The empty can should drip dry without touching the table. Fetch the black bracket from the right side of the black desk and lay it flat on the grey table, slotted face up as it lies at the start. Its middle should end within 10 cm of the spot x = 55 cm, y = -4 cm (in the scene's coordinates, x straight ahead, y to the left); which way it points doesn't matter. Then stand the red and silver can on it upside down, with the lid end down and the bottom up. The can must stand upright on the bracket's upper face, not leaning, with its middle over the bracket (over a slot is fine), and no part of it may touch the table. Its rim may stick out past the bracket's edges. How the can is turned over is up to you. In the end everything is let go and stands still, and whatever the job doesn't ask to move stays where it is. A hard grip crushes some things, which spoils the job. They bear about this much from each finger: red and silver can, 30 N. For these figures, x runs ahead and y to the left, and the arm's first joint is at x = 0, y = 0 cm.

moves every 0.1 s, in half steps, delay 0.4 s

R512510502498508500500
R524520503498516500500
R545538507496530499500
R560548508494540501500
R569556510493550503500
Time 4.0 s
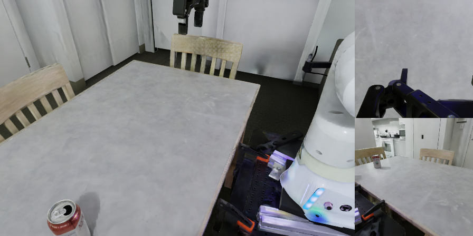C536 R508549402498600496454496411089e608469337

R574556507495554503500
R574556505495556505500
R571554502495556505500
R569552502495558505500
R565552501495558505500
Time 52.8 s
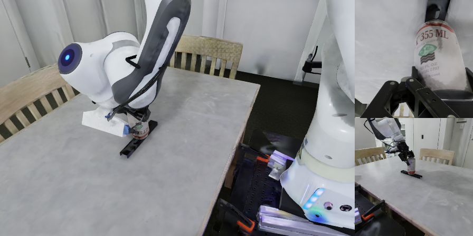C536 R467621413525581553409500542064e533484357

R506506491
R506506491
R506506491498500500524
R506506491498500500524
R506504491498500500522
R500496498500502500513
R495490503
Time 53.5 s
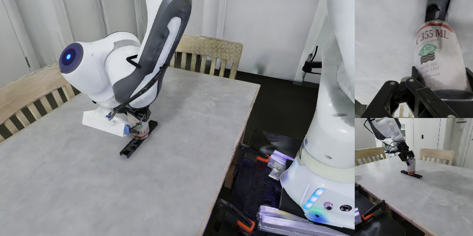C536 R467621412524581553409500542065e533484357

R495490505
R495488505
R495490505
R495490505
R499492504
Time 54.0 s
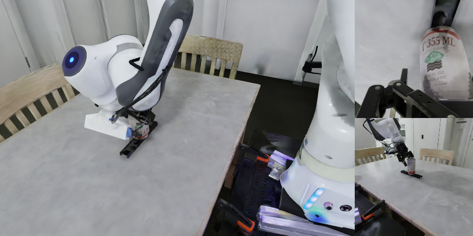C536 R468623411524582551409501542089e533484356

R501496504
R504498503
R501484494
R495468483
R485442464
R478420447
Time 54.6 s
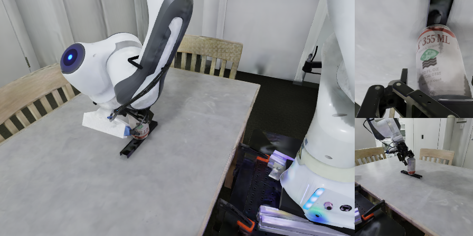C536 R467622411524582552409500542089e533484356

R474408439
R474406437499494496500
R482422447499494496500
R486440460499494496500
R495466476497496495500
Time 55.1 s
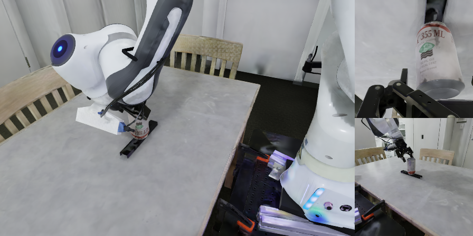C536 R465614407524582552410499544089e536481355

R498486489497496495500
R501498496497496495500
R500502498499496496500
R500502498499496496500
R500502498499496496500
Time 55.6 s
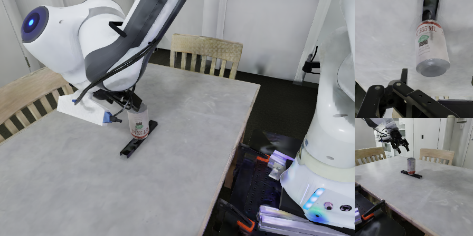C536 R461601399524582552410498544089e542477351

hold
hold
hold
hold
hold
